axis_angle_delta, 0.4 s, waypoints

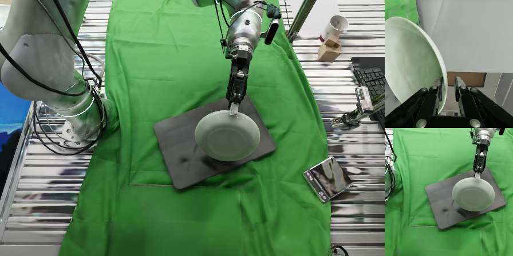R 467 -62 194, -17 -98 -7, -2 -7 100, 15. Camera 363 -315 726, -1 37 -93, 100 1 -1

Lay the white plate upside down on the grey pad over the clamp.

position: 0.0 1.5 -0.5; rotation: 1.00 -0.09 -0.01 4.1; gripper: 2.0
